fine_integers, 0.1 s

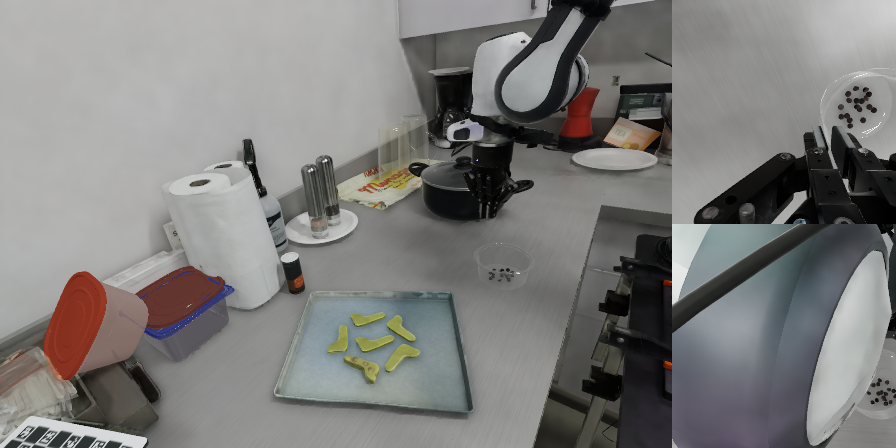R 449 -111 128, -1 2 -100, -90 43 2, 12. Camera 251 594 488, 60 -66 -45, -77 -62 -13
44938,-11083,12762,-16828,26514,300,1250

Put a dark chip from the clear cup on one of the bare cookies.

41544,-7829,11937,-19152,24911,38,1221
